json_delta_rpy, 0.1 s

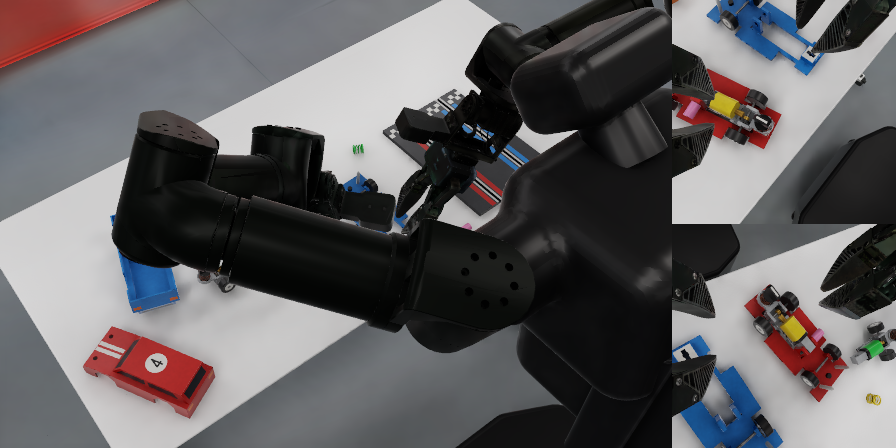R 356 -28 90, 17 49 -85, 89 -45 -7, 36. L 374 115 104, 11 -27 -96, -63 72 -28, 23. Camera -280 566 1170, 51 -36 -78, -59 -81 -1

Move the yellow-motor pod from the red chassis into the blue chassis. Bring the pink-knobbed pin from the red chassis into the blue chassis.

{"right": {"position": {"x": 1.9, "y": 14.8, "z": 0.0}, "rotation": {"roll": -1.3, "pitch": 0.5, "yaw": -4.0}}, "left": {"position": {"x": 4.2, "y": 5.6, "z": -0.5}, "rotation": {"roll": -2.3, "pitch": 0.7, "yaw": 3.6}, "grip": 0.25}}
